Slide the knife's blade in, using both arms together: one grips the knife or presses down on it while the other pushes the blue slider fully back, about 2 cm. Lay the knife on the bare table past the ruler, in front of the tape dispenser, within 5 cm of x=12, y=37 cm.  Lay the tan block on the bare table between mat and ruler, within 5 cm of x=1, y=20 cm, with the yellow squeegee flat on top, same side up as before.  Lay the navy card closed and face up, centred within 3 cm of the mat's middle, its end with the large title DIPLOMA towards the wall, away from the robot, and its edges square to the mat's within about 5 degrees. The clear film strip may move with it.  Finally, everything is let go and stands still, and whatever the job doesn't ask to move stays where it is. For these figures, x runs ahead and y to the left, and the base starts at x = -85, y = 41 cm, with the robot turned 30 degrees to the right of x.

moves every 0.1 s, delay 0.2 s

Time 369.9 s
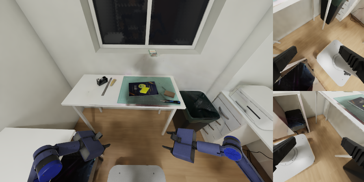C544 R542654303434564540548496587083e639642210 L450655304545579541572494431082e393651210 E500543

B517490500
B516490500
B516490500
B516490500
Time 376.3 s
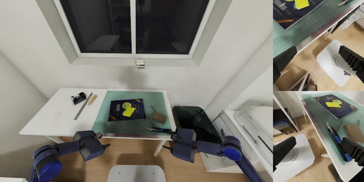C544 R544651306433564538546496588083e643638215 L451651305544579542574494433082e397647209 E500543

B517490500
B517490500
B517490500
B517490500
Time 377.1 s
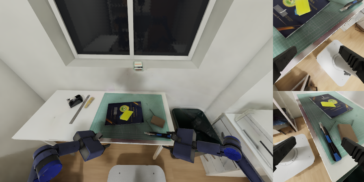C544 R545655303433564538547496588083e644643212 L453656302545579541573494432082e398652207 E500543

B516490500
B517490500
B517490500
B517490500
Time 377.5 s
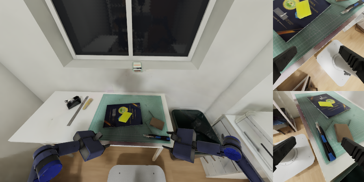C543 R543651304433564538546496589083e643639213 L451652303544579542574494433082e396648207 E500543

B517490500
B516490500
B516490500
B516490500
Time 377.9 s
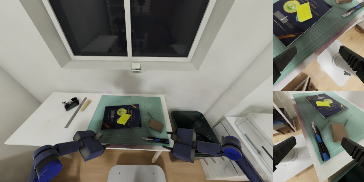C544 R542654300433564539547496588083e641641209 L450655300545579541573494432082e395650205 E500543

B517490500
B517490500
B517490500
B517490500
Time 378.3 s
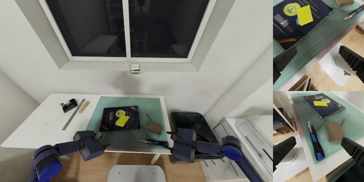C544 R546654299433564538546496589083e646641208 L454655298544579542574494433082e399650202 E500543

B516490500
B516490500
B516490500
B517490500
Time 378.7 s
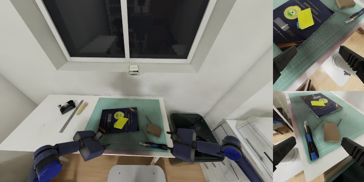C544 R544651304433564538547496588083e643638213 L452652303544579542573494432082e397647208 E500543

B517490500
B513493500
B508495500
hold
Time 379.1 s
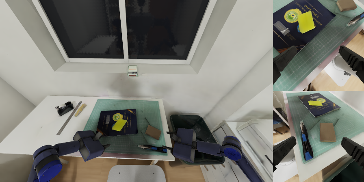C544 R541653303433564539547496588083e640640212 L449654303545579541573494432082e393649208 E500543

hold
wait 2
L511501501500503500500e502501507
L540503503501513500500e505503525
L571504503502525500500e509503547
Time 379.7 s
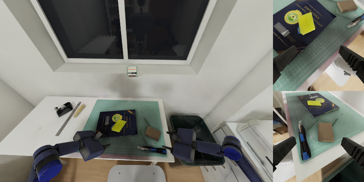C544 R542650300433564539547496588083e641637208 L451651299545579541573494431082e395646206 E500543

L589507500502533501500e512501566
L592509494502538504500e514495577
L583513490502538507500e516487582
L566518489501534509500e515480577
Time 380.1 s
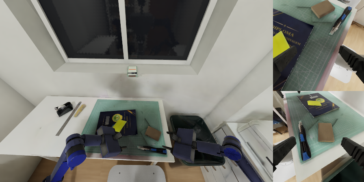C544 R542650300433564539547496588083e641637208 L482654298556580521539496408082e399646226 E500543

L545518494501529510500e514477568
L526515498501521509500e511478551
L512509501501511506500e506485530
L504503501501504502500e502494511
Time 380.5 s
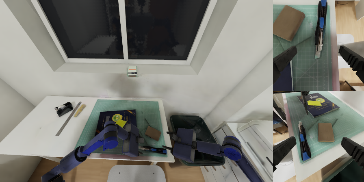C544 R542650300433564539547496588083e641637208 L507662294550587496493499400082e405640255 E500543

hold
hold
hold
hold
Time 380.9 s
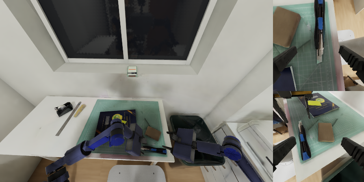C544 R542650300433564539547496588083e641638209 L510663294547588493486500401082e406636261 E500543

R496504498500497499500e497502502
R486514492498490499500e490505507
R475524486496483500500e484508512
R468526481497480501500e481509514
R469521479498480502500e483507513
R479512485498486502500e488505510
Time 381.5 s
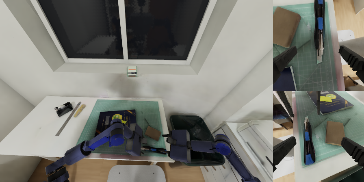C544 R535658295428565524530498595083e637639212 L510663294547588493486500401082e406636261 E500543

R492504494499495501500e495502504
hold
hold
hold
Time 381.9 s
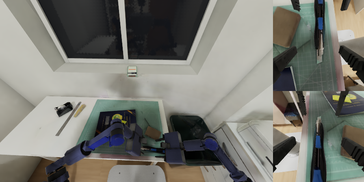C544 R528662290424564511514500599083e633641215 L510663294547588493486500401082e406636261 E500543

hold
R496500501500501500460 L504505498500500500469
R492500501500501500460 L507509496500501500469
R491500500500500500460 L507510496500501500481
R494501500500500500460 L506508497500501500494
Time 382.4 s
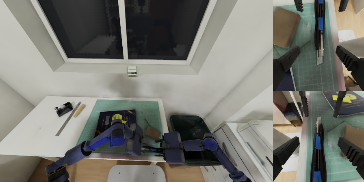C544 R527662290424564511514500599062e632642215 L511665294547588493486500401063e407636261 E500543

R494501501500501500461 L503510498
R493501501500501500476 L502512499
R492500501500501500493 L502514499
R494500501 L501510500
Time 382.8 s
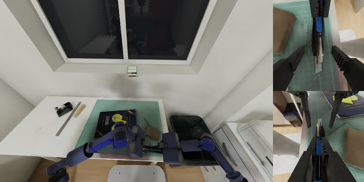C544 R524663290424564511514500599004e629643216 L513669293547588493484500401052e408637260 E500543

R493503501 L500506500
R491506502 L499505500
R491507502 L499503500500500500460
R492508501 L500501500500500500460
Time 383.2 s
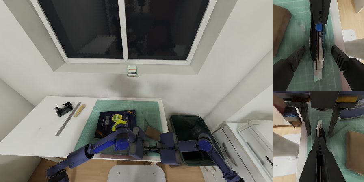C544 R521664291424565512515500599000e626644216 L514672292547588493484500401052e407638259 E500543

R495508500 L500500500500500500462
R497508499 L500500500500500500473
R498506499 L500500500500500500473
R499504500 L500500500500500500473
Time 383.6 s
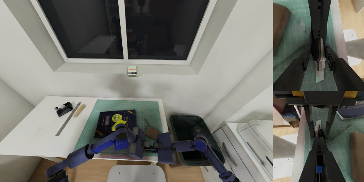C544 R518667292424564512515500599000e623644216 L514673292547588493484500401027e407638259 E500543

R505502500
R511500500
R511500499
R510500499
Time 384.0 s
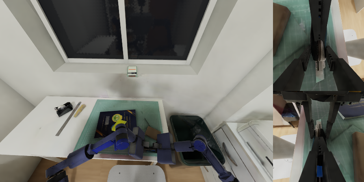C544 R518668291424564512515500599000e624644215 L514673292547588493484500401027e407638258 E500543

R510500499
R510500498
R510501499
R510501499
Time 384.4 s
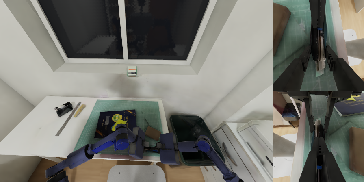C544 R522667291424564512515500599000e627643214 L514673292547588493484500401027e407638258 E500543

R503496500
R497491501
R502489500 L500497500
R508490500 L501493501
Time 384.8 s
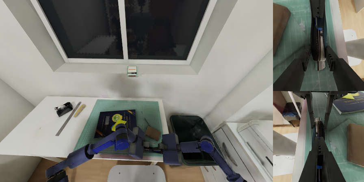C544 R525667290424564512515500599000e630642213 L514673292547588493484500401027e407638259 E500543

R506494500 L501495501
R506495499 L500494500
R509493498 L500492500
R511492499 L501491500
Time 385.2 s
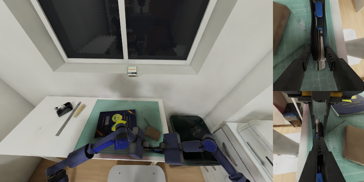C544 R527663290424564512515500599000e632641214 L513672292546588493484500401027e407637259 E500543

R511492499 L501491500
R511492498 L501491500
R511492498 L500491500
R508495499 L500494500
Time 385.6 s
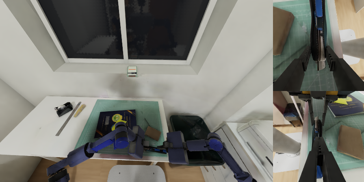C544 R531659290424564512515499599000e636640215 L513668292546588493484500401027e408637260 E500543

R503498500 L501498500
hold
hold
hold
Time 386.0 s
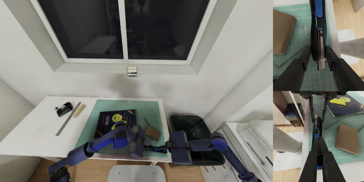C544 R534657290424564512515499599000e638639215 L513666292546588493484500401027e408637260 E500543

L493501502499497500490e495502498
L475502508496491498490e481507489
L450504515493484497490e463513477
L424507520492477497490e446515466
L400506522492471497490e433513454
L380503518494468499490e425506444
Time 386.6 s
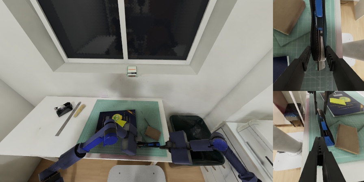C544 R534657290424564512515499599000e638639215 L499666297551586495502493400027e397640254 E500543

L367497513497467501490e423497439
L364487505500469504490e424486437
L369478496501472506490e430477441
L384470490503476507490e439471447
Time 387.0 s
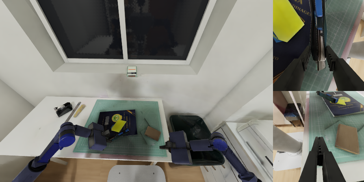C544 R534657290424564512515499599000e638639215 L448665305550585514548487413027e367640231 E500543

L407467488505481508490e451469456
L435470490505487507490e465474469
L462482493503493504490e479483483
L486493497e492493494
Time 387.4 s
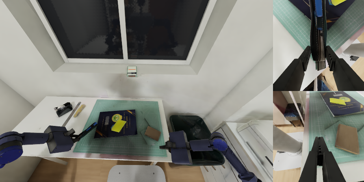C544 R534657290424564512515499599000e638639215 L403652302533588533574497433027e343630212 E500543

L497499499
hold
hold
hold
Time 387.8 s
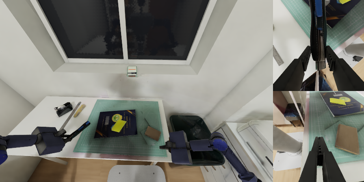C544 R534657290424564512515499599000e638639215 L396648301530588536577500436027e338625206 E500543

L488506505499496500490e497498497
L455521514497486499490e491490483
L412536520497474498490e485480466
L375542514498467499490e482472457
L358538501499466501490e482468457
L371526490500471503490e485470467
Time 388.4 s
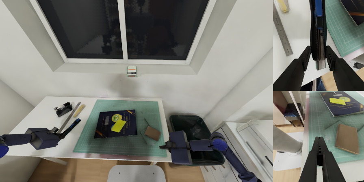C544 R534657290424564512515499599000e638639215 L370658308522588542592497460027e335620198 E500543

L413513488501481503490e491479479
L467505493500493501490e497492491
L494501497
hold
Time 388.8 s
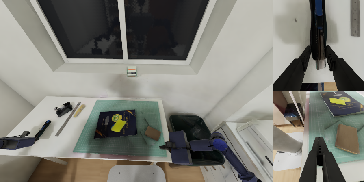C544 R534657290424564512515499599000e638639215 L324667307502588547600500495027e329610186 E500543

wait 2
L501506500
L501511500
L500512500
L500509500
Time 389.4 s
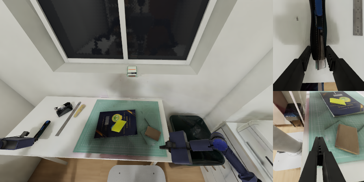C544 R534657290424564512515499599000e638639215 L324669307502588547600500495027e329610185 E500543

L500506500
L500505501
L500503501500500501524
L500501500500500501524
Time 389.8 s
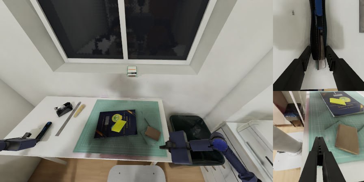C544 R534657290424564512515499599000e638639215 L324672307502588547600500495027e330611185 E500543

L500500500500500500519
hold
hold
hold
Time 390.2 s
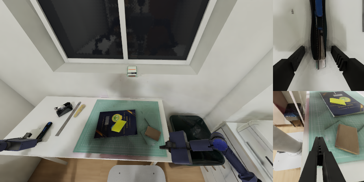C544 R534657290424564512515499599000e638639215 L324673307502589546600501495050e330612186 E500543

hold
L499494500
L499488500
L499491500
L499494499
L500492499
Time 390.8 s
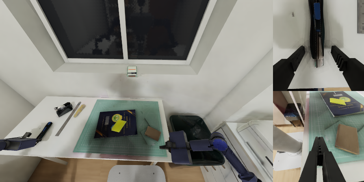C544 R534657290424564512515499599000e638639215 L324671307502588547600500495051e330611186 E500543

L500489500500500500531
L500487500500500500531
L500490500500500500518
L500496500
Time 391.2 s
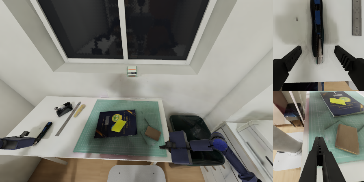C544 R534657290424564512515499599000e638639215 L324667307502588547600500495072e329610186 E500543

hold
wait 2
L511499503500502499500e501503503
L540498511499509498500e503511514
L574494518499517497500e505519528
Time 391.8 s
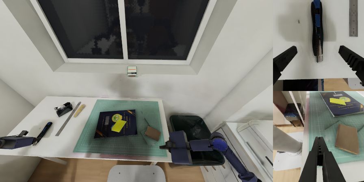C544 R534657290424564512515499599000e638639215 L325665307502588547600500495081e328610187 E500543

L599487521499523497500e507524541
L611479517499527499500e509525552
L610473510500530501500e510522558
L597470502501530503500e510517558
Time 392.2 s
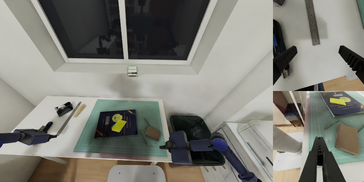C544 R534657290424564512515499599000e638639215 L358661313517589541595496468081e330616199 E500543

L578470496503526505500e510511554
L556475494503520505500e508506542
L531485496502512504500e505502527
L511494499501505502500e502501510
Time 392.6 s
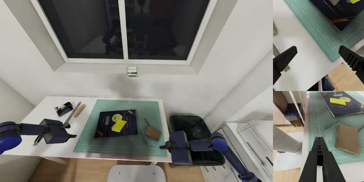C544 R534657290424564512515499599000e638639214 L396650311528590532574501433081e334623221 E500543

hold
hold
hold
hold
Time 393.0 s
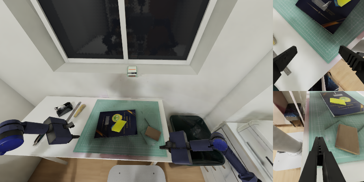C544 R534657290424564512515499599000e638639215 L402647311528591531569504427081e336624228 E500543

L505502502500501499500e502502502
L521509505498505497500e509506511
L543518510496510495500e519512524
L564522513495515492500e530515536
L583523514495520491500e539515547
L598522513495524492500e548511557
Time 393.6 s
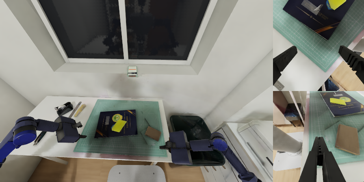C544 R534657290424564512515499599000e638639214 L415653313536590524560497420081e343627235 E500543

L609517509496527493500e556504565
L616512504497529494500e563495568
L615507500499530496500e569485569
L608504494501529499500e572475565
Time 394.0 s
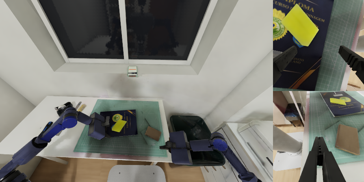C544 R534657290424564512515499599000e638639214 L458662317551586500525485404081e364630259 E500543

L597501494504528502500e572465559
L584500496506526504500e571458550
L570500499507521505500e567456539
L556499503509518506500e561455529
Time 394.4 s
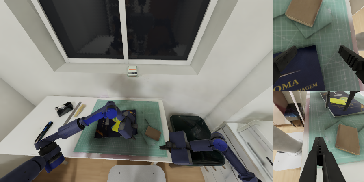C544 R534657290424564512515499599000e638639214 L502665314546586480482487403081e394619284 E500543

L543499506509515506500e553458520
L532497509509511505500e543464513
L523496508507508504500e532473507
L513498505504505503500e520484503
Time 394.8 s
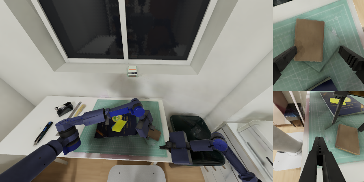C544 R534657290424564512515499599000e638639214 L524666315534592480458496409081e418602296 E500543

L504499503e507494501
L501499501
hold
hold
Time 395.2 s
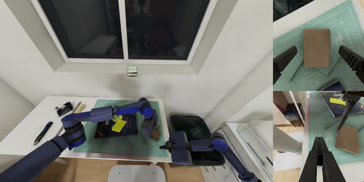C544 R534657290424564512515499599000e638639214 L529665316530594483452500412081e426596298 E500543

hold
L500506500
L500512500500499500500
L501512500
L501510499
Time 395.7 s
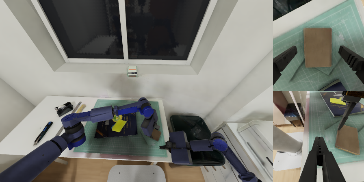C544 R534657290424564512515499599000e638639214 L529666317530594483452500412081e426596297 E500543

L500509499
L500509500
L500507500
L500506500
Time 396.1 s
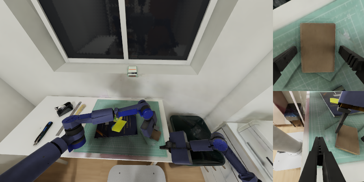C544 R534657290424564512515499599000e638639214 L529671317530594484453500412081e426598296 E500543

L500505500
L500503500500499500460
L500501500500499500460
L500500500500500500460
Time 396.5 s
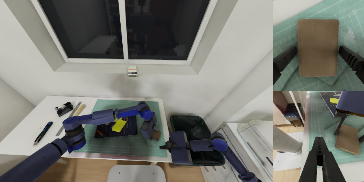C544 R534657290424564512515499599000e638639214 L529673317530594484453500412076e427599296 E500543

L500500500500500500460
L500500500500500500460
L500496500
L500492501
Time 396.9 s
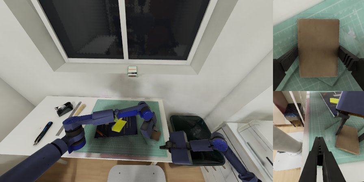C544 R534657290424564512515499599000e638639214 L529673317530594484454500411071e427599296 E500543

L499489501
L499487501
L499487501
L500493501
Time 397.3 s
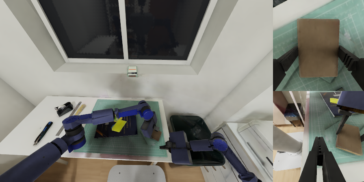C544 R534657290424564512515499599000e638639214 L529670317530594484453500412071e427598296 E500543

hold
hold
hold
L500499499e498502500
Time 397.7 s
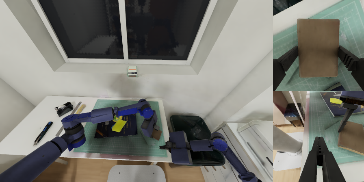C544 R534657290424564512515499599000e638639214 L529668317530594484453500412071e426597297 E500543

L500497497499499498490e496507498
L500494494498497497490e492513495
L500491493498496496490e490519492
L498488495498494494490e488524488
L495485498497491494490e485529484
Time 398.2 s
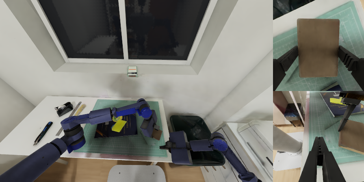C544 R534657290424564512515499599000e638639214 L529665316534593483456500410071e424601295 E500543

L489483503497489493490e484532480
L481481511498485492490e481536476
L470484519498481493490e479538471
L457486526498477493490e479538466
